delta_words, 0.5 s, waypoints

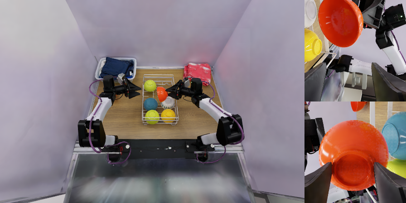R 122 731 495, -82 31 49, 33 94 -5, 52. L -85 690 475, 90 20 39, 21 -98 3, 56. Camera 952, 1 87 49, 100 -1 0

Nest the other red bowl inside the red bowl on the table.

R left 11 up 28 near 16 tipaway 2 cw 1 tipleft 13 close 41 L right 78 up 33 near 7 cw 5 tipright 8 open 1
